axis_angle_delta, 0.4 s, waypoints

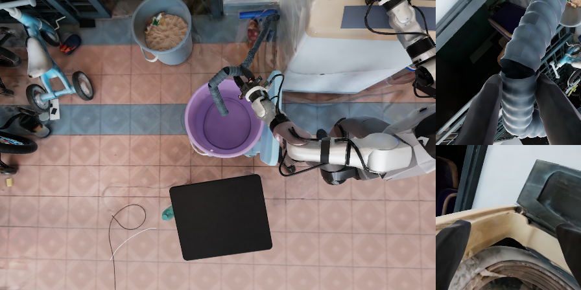R 473 -140 907, 98 13 16, 8 -95 31, 83. L 394 321 792, 95 10 -29, -28 65 -71, 30. Camera 138 462 1704, 7 3 -100, -42 -91 -6

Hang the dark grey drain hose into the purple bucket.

right position: 0.0 0.0 0.0
left position: -4.4 0.2 -8.1; rotation: -0.79 0.41 0.45 22.0; gripper: 0.0
